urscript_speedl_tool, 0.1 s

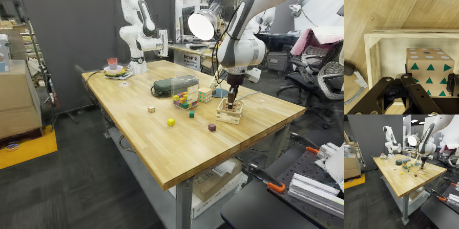R 289 408 823, 1 100 0, -45 1 -89, 45. Camera 470, -1 49 87, 100 3 0

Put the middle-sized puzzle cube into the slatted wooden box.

speedl(in_tool([-0.007, 0.000, 0.062, 0.00, 0.00, 0.00]), a=5)
rq_move(242)
